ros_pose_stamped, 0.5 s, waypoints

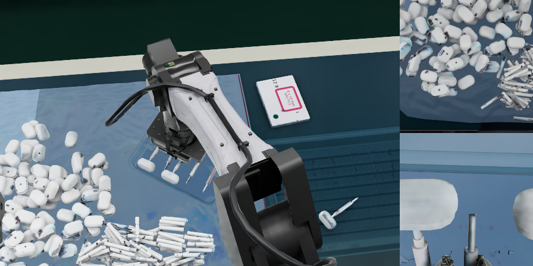R 477 -20 17, 6 3 -100, -55 -83 -5, 14. L 274 229 312, 45 0 -90, 0 -100 1, 94. Camera 55 -13 805, 51 -5 -86, -9 -100 0
right_pose: {position: {x: 0.4769, y: -0.0197, z: 0.0165}, orientation: {x: -0.957, y: 0.287, z: -0.024, w: 0.021}}
right_gripper: {position: 0.0135}
left_pose: {position: {x: 0.2742, y: 0.2286, z: 0.3119}, orientation: {x: 0.973, y: 0.002, z: 0.229, w: 0.002}}
left_gripper: {position: 0.0940}

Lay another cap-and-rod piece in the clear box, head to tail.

right_pose: {position: {x: 0.4744, y: -0.0223, z: 0.0165}, orientation: {x: -0.957, y: 0.288, z: -0.019, w: 0.014}}
right_gripper: {position: 0.0126}
left_pose: {position: {x: 0.2741, y: 0.2286, z: 0.3120}, orientation: {x: 0.973, y: 0.001, z: 0.229, w: 0.002}}
